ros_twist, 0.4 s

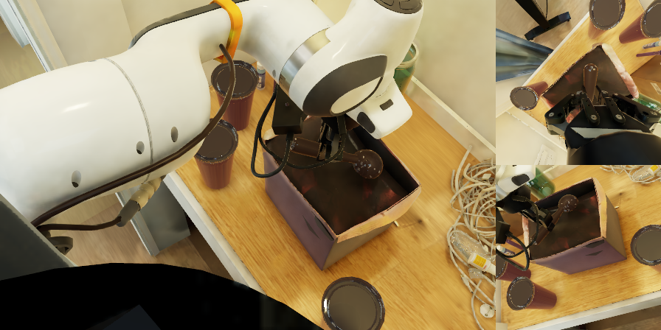R 670 177 266, -7 3 -100, 39 92 0, 26. Camera 428 -200 958, 13 48 -87, 96 -27 0

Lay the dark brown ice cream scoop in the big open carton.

twist: {linear: {x: 0.001, y: 0.000, z: -0.028}, angular: {x: 0.00, y: 0.00, z: 0.00}}
gripper: {position: 0.000}
